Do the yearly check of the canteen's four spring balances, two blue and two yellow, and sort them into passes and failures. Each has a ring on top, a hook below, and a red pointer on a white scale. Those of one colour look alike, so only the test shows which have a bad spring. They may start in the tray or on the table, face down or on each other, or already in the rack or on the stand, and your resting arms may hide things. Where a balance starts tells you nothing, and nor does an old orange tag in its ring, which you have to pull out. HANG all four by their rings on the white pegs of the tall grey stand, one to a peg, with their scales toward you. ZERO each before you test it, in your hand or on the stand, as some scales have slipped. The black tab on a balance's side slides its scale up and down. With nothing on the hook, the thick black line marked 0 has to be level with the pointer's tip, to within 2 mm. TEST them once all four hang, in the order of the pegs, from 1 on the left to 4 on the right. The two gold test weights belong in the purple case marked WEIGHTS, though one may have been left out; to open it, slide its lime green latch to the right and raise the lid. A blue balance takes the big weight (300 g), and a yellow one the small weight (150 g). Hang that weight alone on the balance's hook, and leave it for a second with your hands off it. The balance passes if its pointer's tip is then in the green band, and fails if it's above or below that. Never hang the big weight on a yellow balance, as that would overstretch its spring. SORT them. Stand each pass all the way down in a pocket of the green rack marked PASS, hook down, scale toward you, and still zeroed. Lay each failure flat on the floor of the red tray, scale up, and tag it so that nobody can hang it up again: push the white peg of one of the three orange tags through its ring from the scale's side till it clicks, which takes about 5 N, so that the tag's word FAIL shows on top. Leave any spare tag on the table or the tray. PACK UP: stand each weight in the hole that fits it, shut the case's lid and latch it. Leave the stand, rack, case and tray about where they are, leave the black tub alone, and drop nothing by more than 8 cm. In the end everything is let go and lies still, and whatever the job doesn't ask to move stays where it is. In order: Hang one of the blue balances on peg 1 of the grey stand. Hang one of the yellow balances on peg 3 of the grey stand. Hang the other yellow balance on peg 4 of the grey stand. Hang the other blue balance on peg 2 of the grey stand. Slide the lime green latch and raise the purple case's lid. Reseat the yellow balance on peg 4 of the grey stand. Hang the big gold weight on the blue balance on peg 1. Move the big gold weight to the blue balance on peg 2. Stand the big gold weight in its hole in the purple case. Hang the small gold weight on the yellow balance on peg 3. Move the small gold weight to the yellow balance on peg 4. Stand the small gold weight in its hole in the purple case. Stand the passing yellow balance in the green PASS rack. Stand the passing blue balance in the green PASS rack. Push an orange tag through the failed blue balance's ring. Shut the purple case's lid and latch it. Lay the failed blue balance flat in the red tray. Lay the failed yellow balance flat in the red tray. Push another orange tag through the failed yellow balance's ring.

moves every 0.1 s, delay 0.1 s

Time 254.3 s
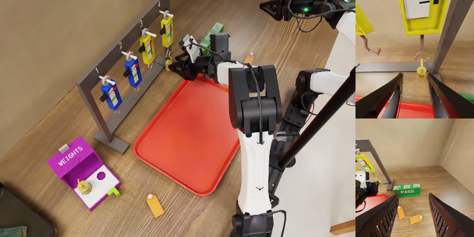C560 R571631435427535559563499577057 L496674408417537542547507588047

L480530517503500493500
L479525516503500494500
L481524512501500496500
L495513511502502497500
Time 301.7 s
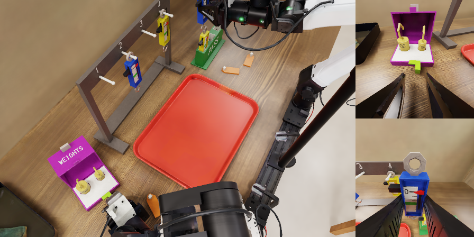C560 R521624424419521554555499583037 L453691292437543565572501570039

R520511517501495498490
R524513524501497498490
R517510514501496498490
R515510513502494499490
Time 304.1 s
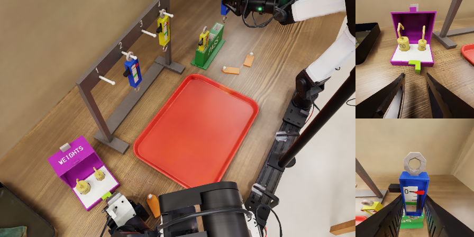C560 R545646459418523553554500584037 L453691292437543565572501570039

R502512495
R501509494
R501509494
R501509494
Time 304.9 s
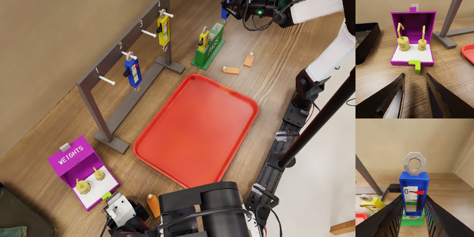C560 R545650458418525551553500585036 L453691292437543565572501570039

hold
hold
hold
R491499510502499501490 L505491497
R483498519503497501490 L510481494500499500500
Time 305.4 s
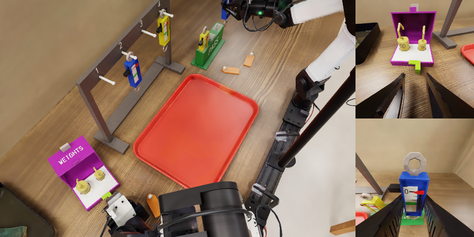C560 R545650458418524551553500585036 L454692292437543565572500570039

R482510519503497500490 L513465495500496503500
R483511515505497501490 L512453498500494507500
R487511509505498500490 L512459501500493505500
R491515504504498499490 L513463502501491502500
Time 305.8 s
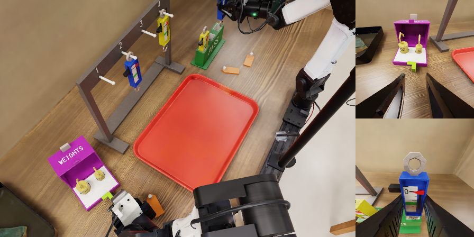C560 R542655463417523551552497586036 L459683291434543562569500572039

R493517500505498498490 L515463504501490501500
R495521497504498497490 L514463504501490502500
R497523494504499495490 L514461503501489503500
R498522494505499494490 L515463503502488502500
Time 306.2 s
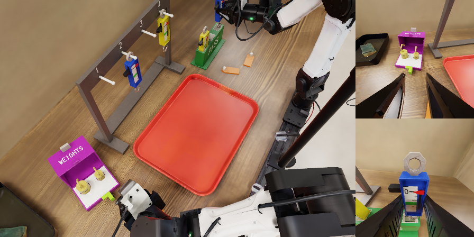C560 R541659464416519550549491587036 L465671293429542557563501578039

R501523496504500493490 L514464502502488503500
R501522498501501494490 L514464500502487503500
R501517500500502495490 L516464500502487502500
R500506502501502498490 L516458499502486504500
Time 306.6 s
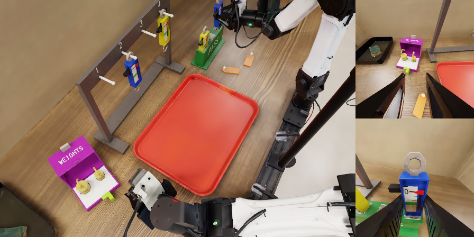C560 R540663462415521549546485587036 L472661295425542551556500583039

R500505502 L512453497502486506500
R500505502 L508452495503486507500
R500505502 L506457494503488507500
R500504502 L505464494503489506500
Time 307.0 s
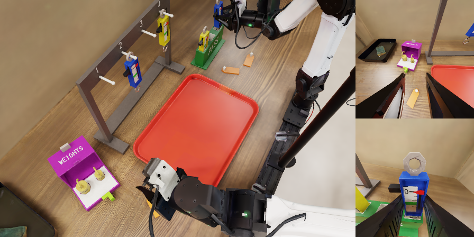C560 R540664462415521549546485587036 L479652297420540545549500587039

R500503502 L504468495502491505500
R501501502 L502473495502492505500
L501474495502493505500
L502475495502494505500
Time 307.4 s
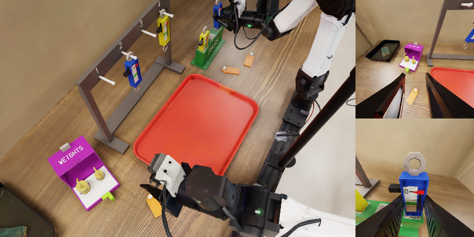C560 R540664462416521549547484587036 L481647296417539540543500590039

L503474496502495505500
L503474497502496505500
L504474497503496505500
L504474497503496505500
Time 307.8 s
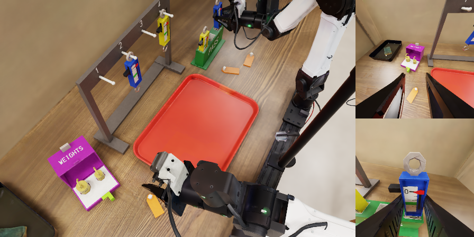C560 R540664462416521549547484587036 L483645296416539537540500591039

L502476497503496505500
L501479497502497505500
L500482497502498505500
L500482498502498505500
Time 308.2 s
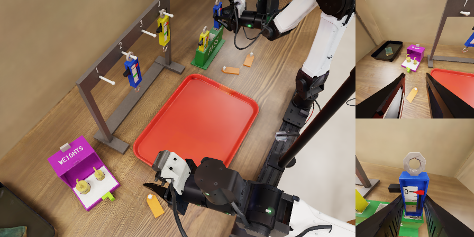C560 R540664462416521549547484587036 L484643296415538536539500592039

L500483499502499504500
L500483499502499504500
L500486499502499504500
L501492499
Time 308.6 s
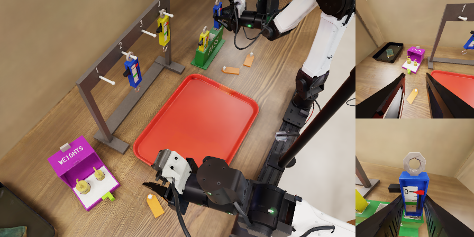C560 R540665462416521549547484587036 L483640295413535536538500593039

L500496500
L500498500
hold
hold
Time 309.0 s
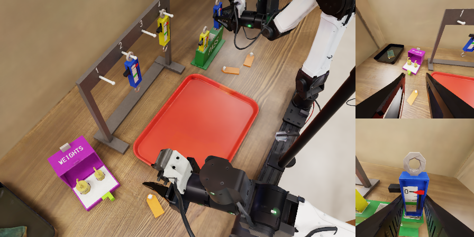C560 R540665462416521550547484587036 L484639295413534535537500593039

hold
R500503501
R501505501500501499490
R501508501499502499490
R501510502
R502512502
R502513502499502499490
R502509501
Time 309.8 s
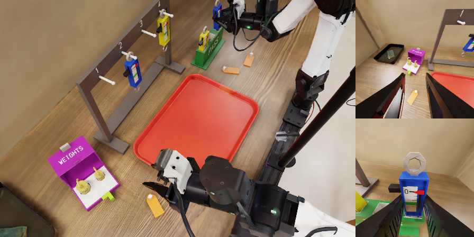C560 R540667462416522550548484586036 L484639295413534535537500593039

R502507501
R502505501
R502505501
R503506502496501504490
R505506503493502509490
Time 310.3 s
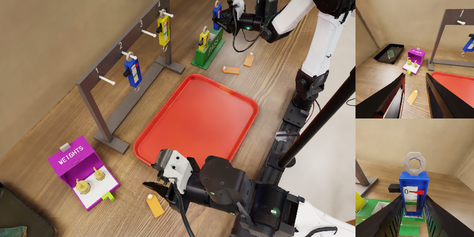C560 R540668462417522551548484586036 L484639295413534535537500593039

R505505503491501511490
R505504503489501511490
R503503502491500508490
R502501501493500506490
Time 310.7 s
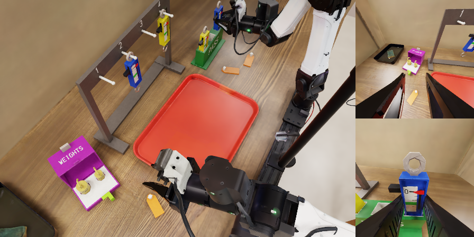C560 R541669463416517551551492586036 L484639295413534535537500593039

R502503500496500504490
R502505499497499504490
R502508499497499504490
R501511499496499503490
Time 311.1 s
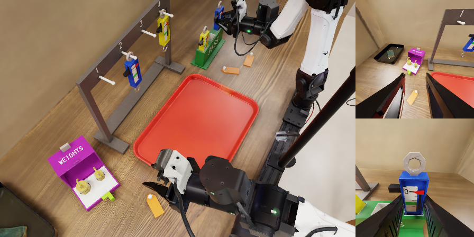C560 R541669463416515552552495585036 L484639295413534535537500593039

R501510499496499502490
R501511499496499502490
R501513499496499502490
R501514499496499501490
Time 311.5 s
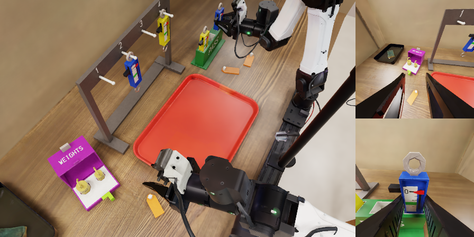C560 R541671463416513552552496585036 L484639295413534535537500593039

R501510499496499501490
R501507499496499501490
R501506499496499501490
R501505499496499501490
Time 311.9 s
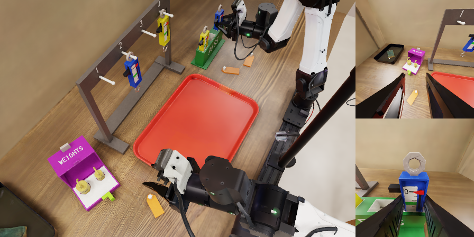C560 R541673463416513552552496585036 L484639295413534535537500593039

R501505499496499501490
R501505499497499501490
R500504499497499501490
R500502498
R499502498
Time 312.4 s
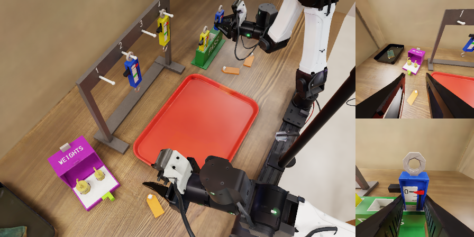C560 R542674463416514552552498585036 L484639295413534535537500593039

R499502498
R499501498
R499501498
R499501498
R499501498
R499501498
R499501499
R499501499
R499501499500499500516 L494511500499503499526
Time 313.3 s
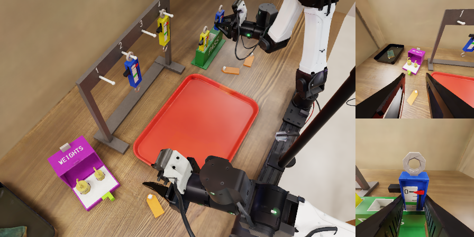C560 R542674463415514552552499585036 L484639295413534535537500593039

R499501499500499500516 L488523500498506498526
R506494494501499500511 L484541500497510496512
R512482489505499502500 L484556503495514492500
R517477486506499502500 L488554505495516492500
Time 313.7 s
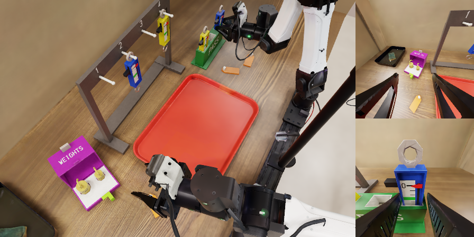C560 R544677463416517552553501585051 L478642293412531536538501592065

R513478484505497498500 L491553506496518493500
R508480481504495494500 L493552505497519494500
R506483481505494492500 L495552505497519494500
R502485482506493490500 L497552505498519494500
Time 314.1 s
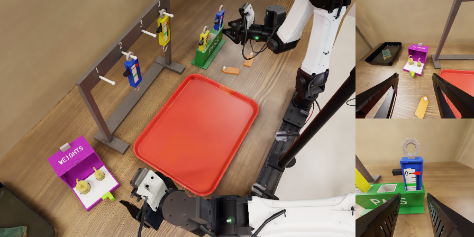C560 R550677458418525552554503584051 L470655292418536544548503588065

R498489483505492488500 L498551504498519495500
R495487486506493490500 L502544504499516495500
R493486488507492489500 L503543504499516495500
R492487489506493487500 L501543502499516497500
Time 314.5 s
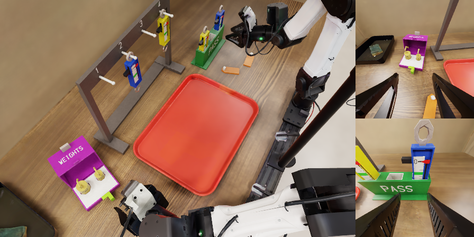C560 R553680451420541545550503586051 L466669291426540554560502580065

R490482495509493490500 L502538501500514497500
R490477500511493490500 L498534502500514499500
R491481497508493488500 L492530502500514502500
R491481498508493489500 L492528502500512501500
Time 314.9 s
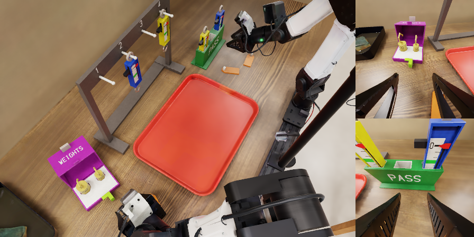C560 R553684444427559535545503589051 L463684290435544562569500572065

R491479499508493488500 L496522509501509501500
R492481496506492486500 L495513514501507502500
R492481494505491484500 L499510512502505500500
R492481495506491483500 L502507509502503498500
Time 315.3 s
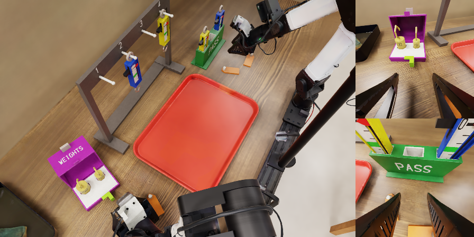C560 R554686439436573526540502592051 L460689291438543565573503568065

R493481495506491483500 L503504505502502498500
R494482495505491483500 L504504505502502497500
R494482496504491483500 L504504504502502497500
R494484496504491483500 L503504504502502497500
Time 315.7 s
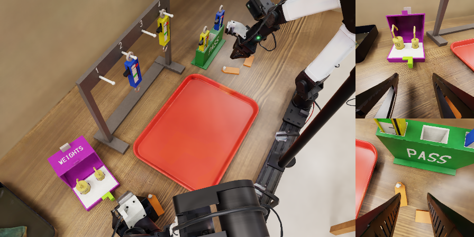C560 R556685431456589513531501595051 L460690292438542566574503567065

R495488495502491483500 L504504504502502498500
R496491493501491482500 L503502503
R494492493501491484500 L503501502
R492492495502492486500 L502500501
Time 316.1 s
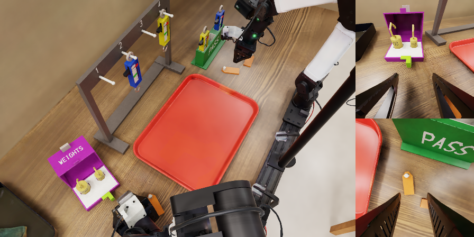C560 R558685425475597503524503597051 L461691293440543567575501566065

R492492497503494490500
R489495501504496495500
R487496504505498500500
R486498504504499502500
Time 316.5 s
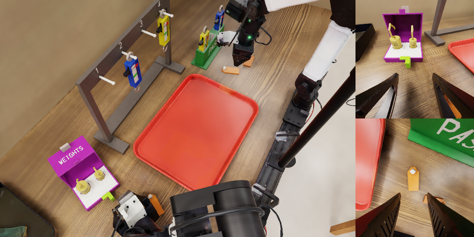C560 R558687422489599499517503598051 L461690293440542568575501566065

R486498502504499502500
R485499502504499503500
R485500501503499503500
R488499501503499503500
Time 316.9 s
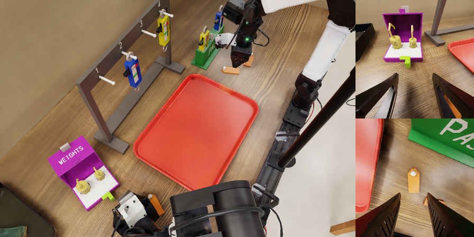C560 R557688422490599500517502599051 L461691293440542568575501566065

R490497500502499503500
R491496501503499503500
R491496501502499503500
R491496500502499503500
R491496500502499503500
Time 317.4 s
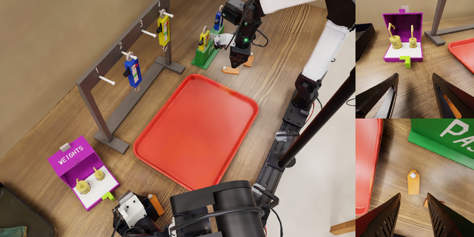C560 R556689422489599500517501599051 L461691293440542568575501566065

R493496500502499502500
R495496501
R497496502
R497496502
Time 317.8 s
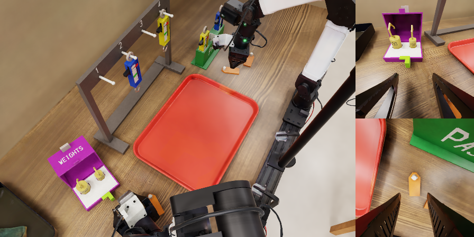C560 R554688422489599501516501599051 L461691293440542568575500566065

R498497502
R498497502
R498497502
R498497502
R498497502
R499497501
R498497501
R499498501
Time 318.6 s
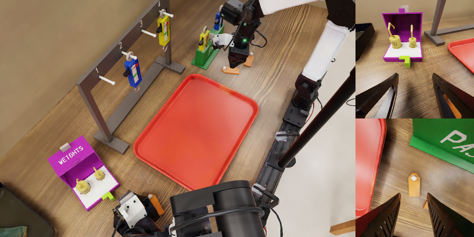C560 R554688422488599502516500599051 L461691293440542568575500566065

hold
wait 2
R497509501 L494503507
R495519500501500501500 L489507513
R496528498 L486511517
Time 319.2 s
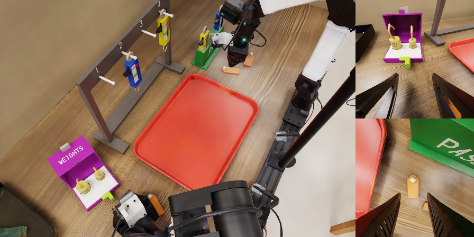C560 R551687425483598506516496599051 L461692295441542569576501565065

R505538491496500496500 L481510516
R511539487494500493500 L479506511
R512533487494500494500 L481504507
R511525488495500495500 L485501503
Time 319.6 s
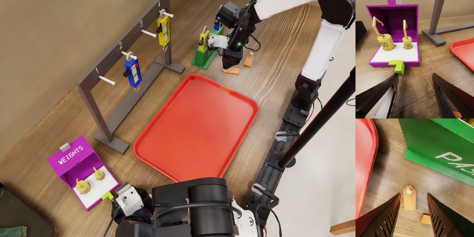C560 R549693425482598507516496599051 L458695300442543569577500564065

R512520488495500495500 L487497502
R513518488495500495500 L488494502500500502460
R512517488495500495500 L488494502500500503460
R512517488495500495500 L490494504500501503467
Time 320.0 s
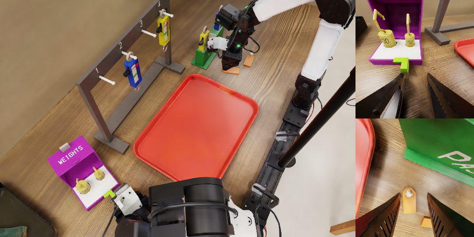C560 R548695425482598507516496599051 L457697300441544567575499567035

R512516488495500495500 L491494504500501503485
R510513491496500496500 L493494504500501502493
R505507495498500497500 L494495503
R502503498 L495496501
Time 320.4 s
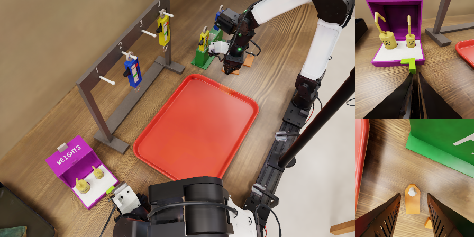C560 R551699423486599504516499599051 L456696300441544568575499566011

R502501499 L496496500
L497497500500500501528
L497497500500500501528
L498497499500500501514
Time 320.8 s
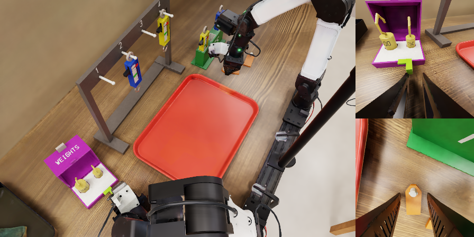C560 R551699422486599503516499599051 L455696301441543568575500566038

L499498499
L499498499
L499498499
L507490489500499500500
L514482479500498500500
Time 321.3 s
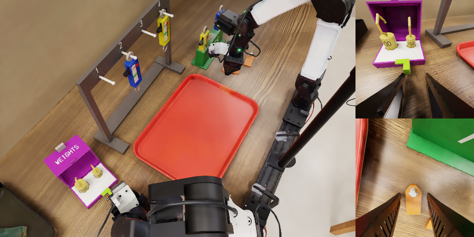C560 R551699422486599503516499599051 L455695301441544568575499566039

L509474481498498498515
L505476488495499495515
R500500500500500500468 L491476496492501494507
R500500500500500501468 L475472497490500497500
